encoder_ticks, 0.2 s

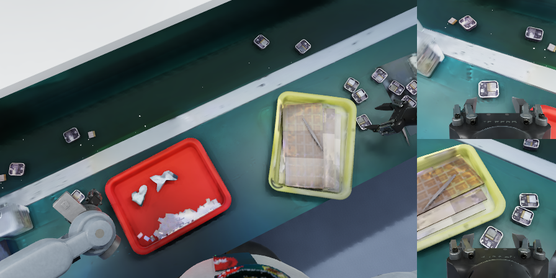R joints 25 10 -83 74 49 -8 -50, 461 -487 59, 31 39 -87, 78 -63 0, 67. L joints 143 6 -72 -136 -125 -24 -69, 305 379 58, 37 33 -87, 67 -74 0, 63. Camera 123 40 1197, 28 -3 -96, -11 -99 0
2329,2157,1107,2890,2607,1956,1482,67,3677,2112,1223,504,627,1780,1259,63

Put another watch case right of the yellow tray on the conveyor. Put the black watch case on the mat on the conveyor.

2327,2150,1105,2885,2605,1966,1476,68,3678,2108,1224,508,629,1775,1255,64
